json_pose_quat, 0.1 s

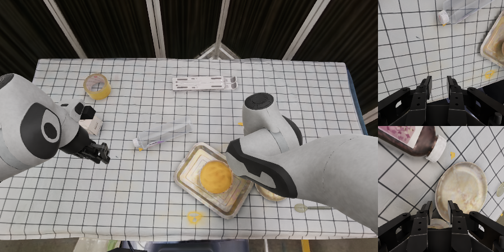R 421 -224 56, -24 -28 -93, -61 -70 37, 26. L 358 287 184, -15 -30 -94, -1 -95 30, 26. Camera 216 21 858, 37 2 -93, 9 -100 1
{"right": {"position": [0.421, -0.224, 0.056], "rotation": [0.179, 0.920, -0.342, -0.066], "gripper": 0.026}, "left": {"position": [0.358, 0.287, 0.184], "rotation": [0.151, 0.985, -0.017, -0.076], "gripper": 0.026}}

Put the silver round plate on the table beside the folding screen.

{"right": {"position": [0.423, -0.223, 0.051], "rotation": [0.181, 0.924, -0.331, -0.068]}, "left": {"position": [0.365, 0.291, 0.173], "rotation": [0.161, 0.983, 0.034, -0.079]}}
